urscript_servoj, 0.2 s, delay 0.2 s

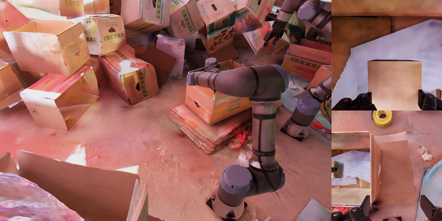R joints -77 -68 -90 -103 88 24, 370 -447 469, 17 0 -99, -19 -98 -4, 88. L joints -119 -116 -89 -61 79 -15, 490 -88 127, -4 -19 -98, -23 -95 20, 68. Camera -163 911 940, 59 -52 -62, -65 -76 0
servoj([-1.3475, -1.1866, -1.5627, -1.7987, 1.5353, 0.4106]) # right
rq_move(0) # right
servoj([-2.0688, -2.0273, -1.5619, -1.0712, 1.3835, -0.2693]) # left
rq_move(56) # left

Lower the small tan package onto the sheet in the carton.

servoj([-2.0686, -2.0317, -1.5760, -1.0533, 1.3836, -0.2693]) # left
rq_move(1) # left
